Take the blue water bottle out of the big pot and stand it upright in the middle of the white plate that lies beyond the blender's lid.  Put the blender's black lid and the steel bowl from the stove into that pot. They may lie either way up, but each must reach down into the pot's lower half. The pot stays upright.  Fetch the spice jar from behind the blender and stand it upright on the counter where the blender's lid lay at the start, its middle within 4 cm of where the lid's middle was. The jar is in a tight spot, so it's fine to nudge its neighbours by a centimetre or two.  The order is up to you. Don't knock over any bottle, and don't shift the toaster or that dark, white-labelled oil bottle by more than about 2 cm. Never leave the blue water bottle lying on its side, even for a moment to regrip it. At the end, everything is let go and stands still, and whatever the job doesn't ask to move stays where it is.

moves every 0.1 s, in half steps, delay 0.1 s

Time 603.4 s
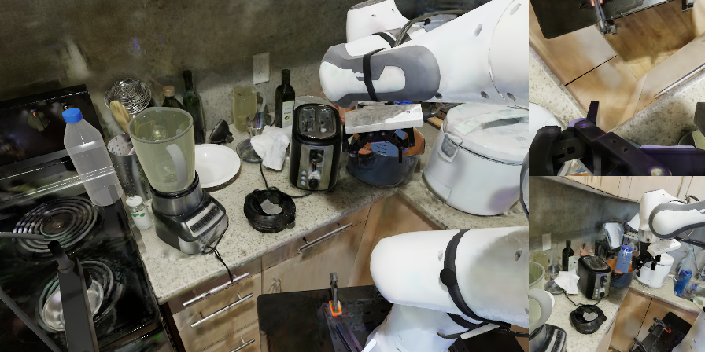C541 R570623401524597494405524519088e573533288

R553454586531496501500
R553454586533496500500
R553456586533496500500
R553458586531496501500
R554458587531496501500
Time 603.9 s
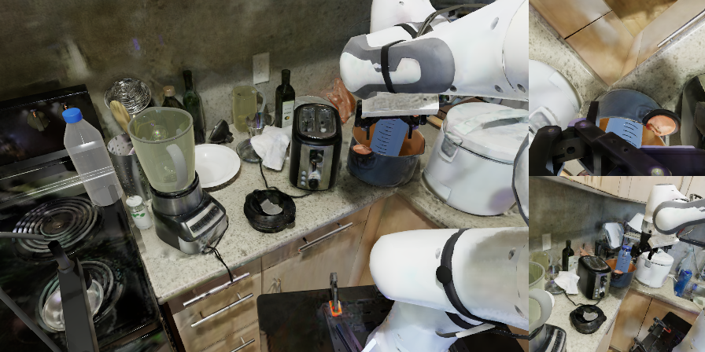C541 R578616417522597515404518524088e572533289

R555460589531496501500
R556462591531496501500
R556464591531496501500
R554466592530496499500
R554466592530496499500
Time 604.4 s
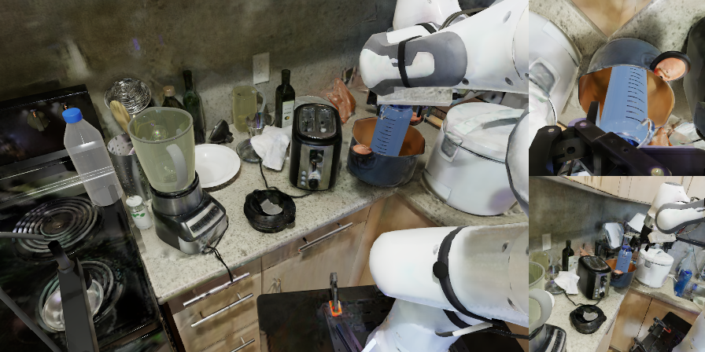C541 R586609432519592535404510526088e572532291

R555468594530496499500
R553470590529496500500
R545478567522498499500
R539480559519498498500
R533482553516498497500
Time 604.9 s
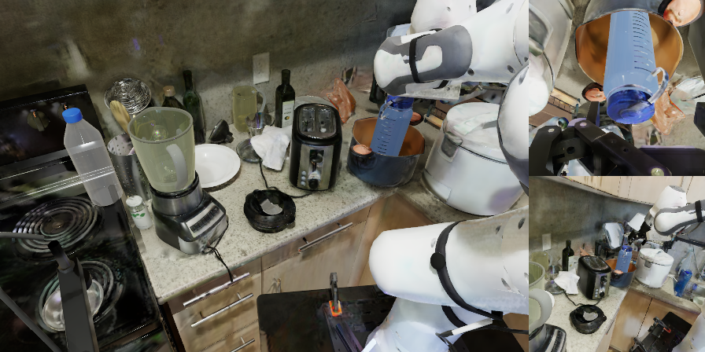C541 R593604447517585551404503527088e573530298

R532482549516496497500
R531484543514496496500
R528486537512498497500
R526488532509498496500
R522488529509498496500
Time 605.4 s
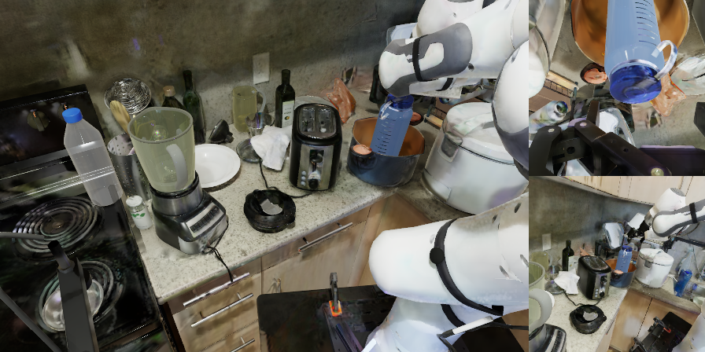C541 R597602454516580558404500527088e574529302

R523488527507498497500
R523488527507498497500
R523488525507496497500
R518490520506496495500
R514492516505496496500
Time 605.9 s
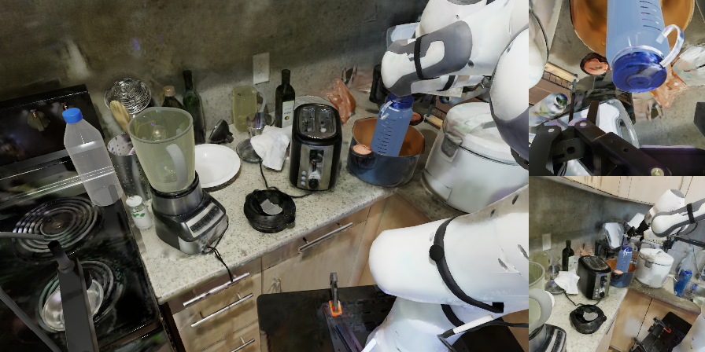C541 R599601457516578561404499527088e575528305

R510494511
R511494508
R511494508
R511494508
R510496507
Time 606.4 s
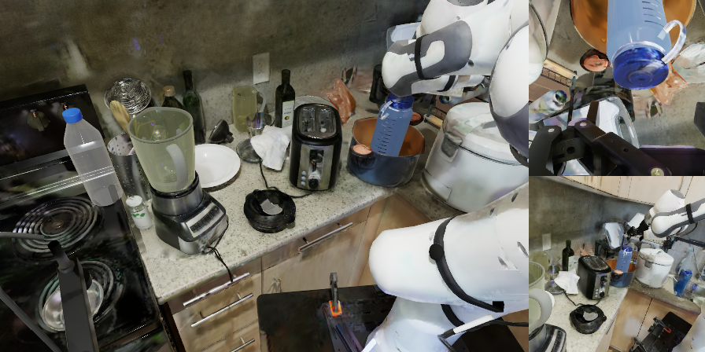C541 R599601458516577562404499526088e575528306

R507498506
R504498503
hold
hold
hold
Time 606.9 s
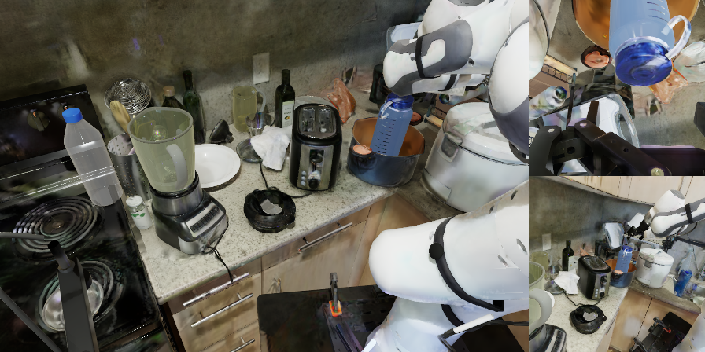C541 R600600459516577562403500525088e575528307

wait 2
R498526514
R496552529
R494576540
R498594547
R499600549
R500574538
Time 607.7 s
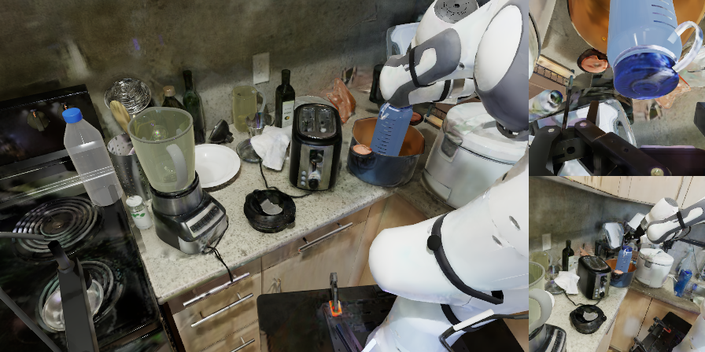C541 R601609464516576562403501524088e576527315

R500554529
R498534525
R497518517
R495510513
R495504509
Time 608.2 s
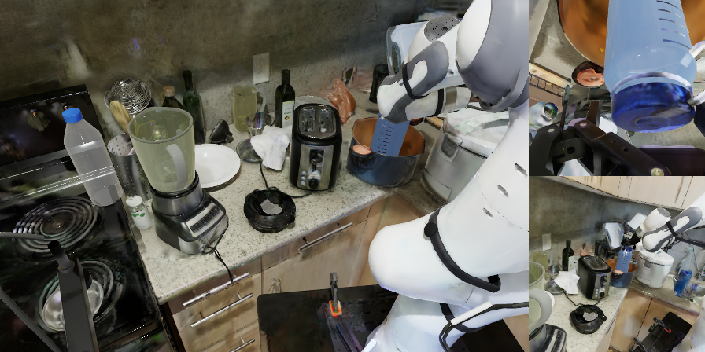C541 R602620468516577562403501524088e576527326

R494500505
R493500503
R493500503
R495500503502504504460
R495500503501504502460
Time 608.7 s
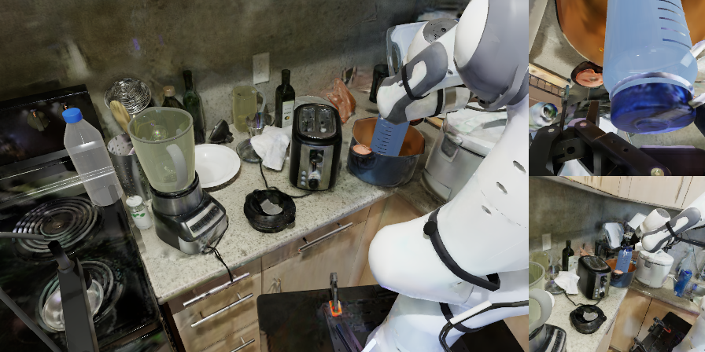C541 R602620469516577562403501525087e576527327

R496500502501502502460
R498500501500502500460
R500500500500502500460
R500500500500500500460
R500500500500500500460
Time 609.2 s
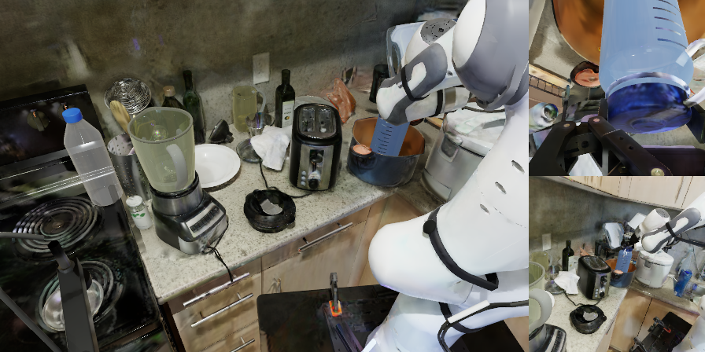C541 R601620469517576562403500526072e576527328

hold
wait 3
R502466504500488500490
R501456506500482500490
R501414511500466500490
R497380512498454501490
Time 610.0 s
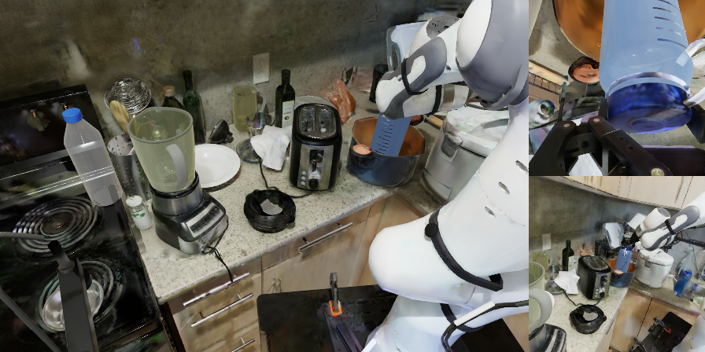C541 R602618471514576563402500522072e578527327

R493352510498446501490
R485340507498440501490
R478342504499436503490
R469360499499436503490
R459376497500438504490
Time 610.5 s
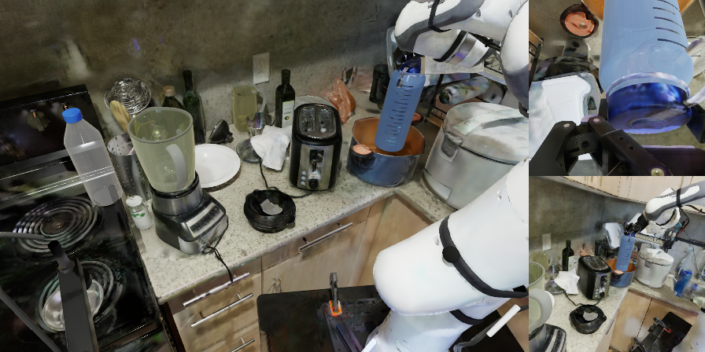C541 R604593474496577564400502492072e585527320

R448392493500440504490
R440400490500440504490
R432404487500438504490
R427404485502436504490
R434416487502444504490
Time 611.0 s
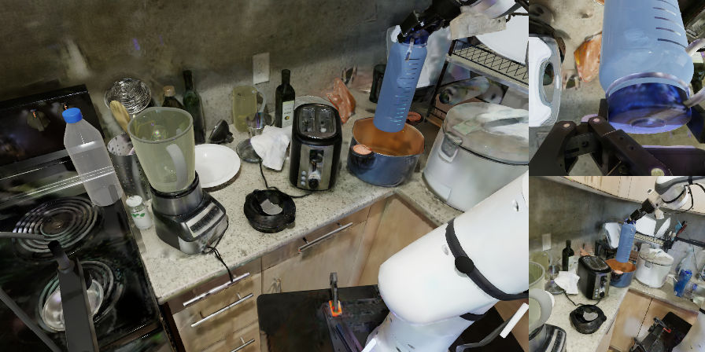C541 R597575473475578558409501459072e589528318

R443428487503452505490
R459454493502466504490
R472472497502478504490
R480484500502486504490
R482488499502488504490
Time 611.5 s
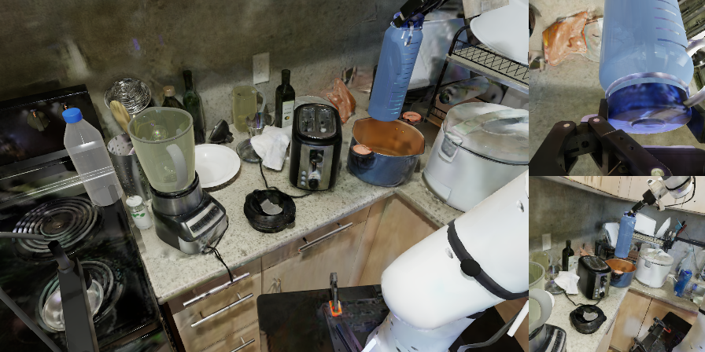C541 R590566471465578552418501442072e591528320

R483488497501490506490
R485488496501490506490
R488488497503492505490
R493492499502494504490
R495496498
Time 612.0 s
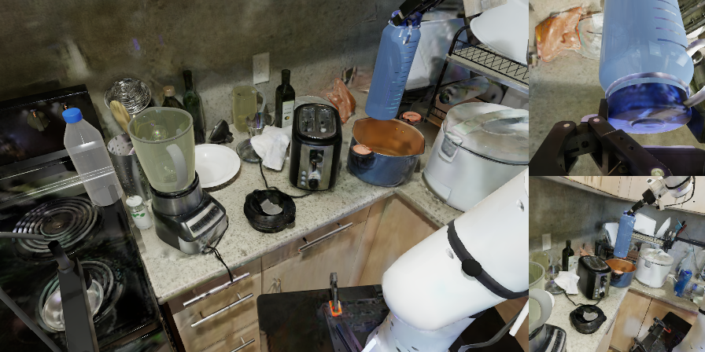C541 R589565471461577551421500439072e591528321

hold
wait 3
R472500491
R442500485500498500490
R417502477500496500490
R402502470500496500490
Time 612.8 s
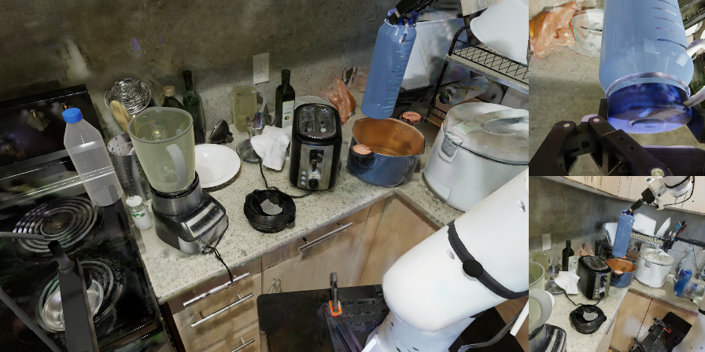C541 R584565471459577550423500437072e591528320

R403504466
R407504466502500499490
R409504465
R411504466504502498490
R411504466503502496490
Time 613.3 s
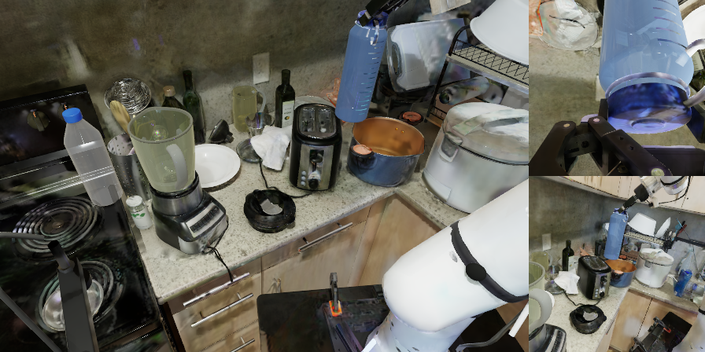C541 R565564467455577546426498432072e590528317

R412506468503500496490
R412506468
R413506470505502497490
R413506470505502497490
R413506470
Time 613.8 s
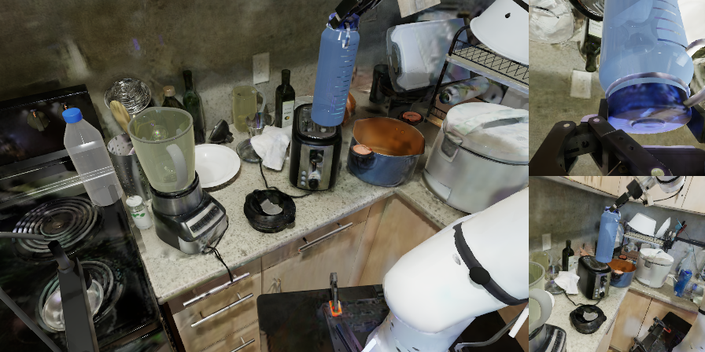C541 R547564462453577544430498429072e590528315

R413506470505502497490
R414504472505502497490
R414504472505502496490
R417504473505502496490
R417510477505502497490
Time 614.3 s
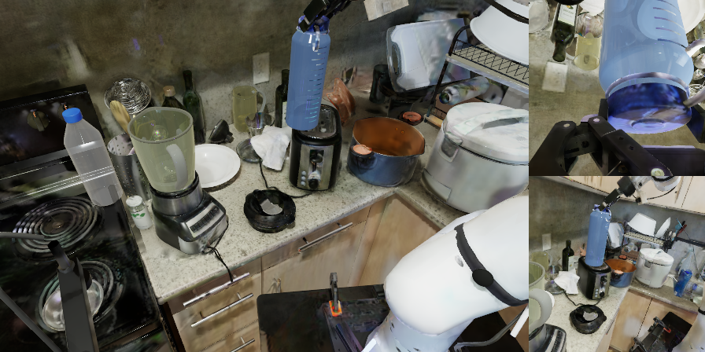C541 R528564457452577542433498426072e588528314

R415516482505502497490
R414522487504502498490
R415534498504502498490
R415542507504502498490
R416548515504502498490
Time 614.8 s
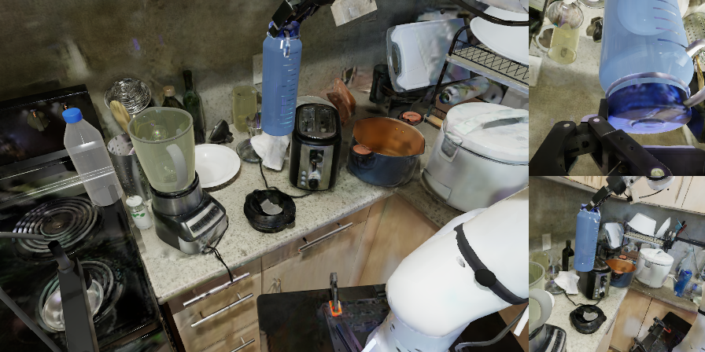C541 R511566452450577540436498423072e586528315

R419556520504500498490
R421560526
R423562529504500500490
R424562531505498502490
R424562531
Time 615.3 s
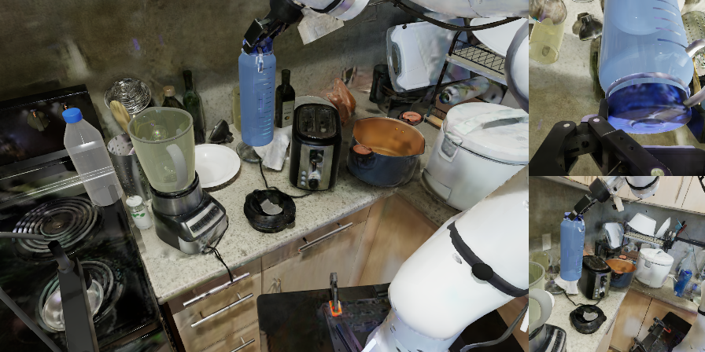C541 R496577455450578538438498421072e580527323

R425560533504496500490
R424558535504496500490
R423556538506496499490
R422556541507496501490
R421556539507494501490
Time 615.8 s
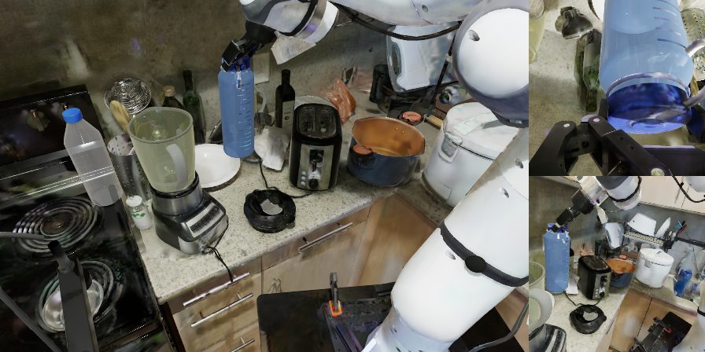C541 R482589458448578535441498419072e571527331

R421558539507494501490
R423558538506494499490
R426560539506496499490
R426562539507496501490
R428564540505498502490
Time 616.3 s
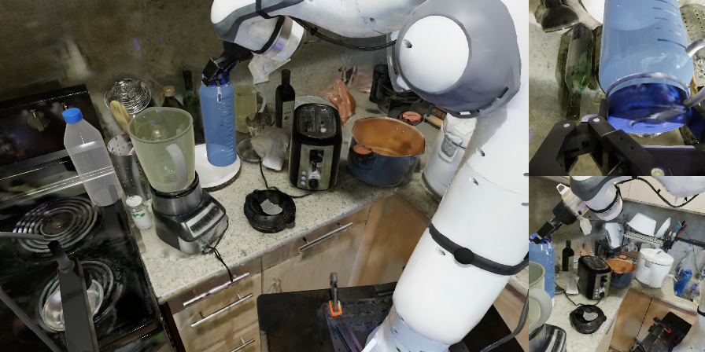C541 R468600462446578533446498416072e561530341

R438566538
R451562536
R462554531507500501490
R471544527507500501490
R478534524507502501490
